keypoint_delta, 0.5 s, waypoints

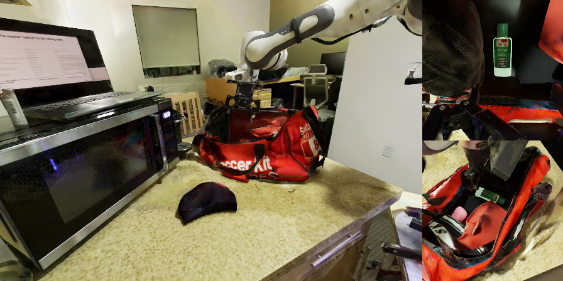R 114 240 809, -15 99 0, 92 14 -37, 87. Camera 406, -2 37 93, 100 5 0

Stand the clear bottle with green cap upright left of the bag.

R501505514495501493506501495
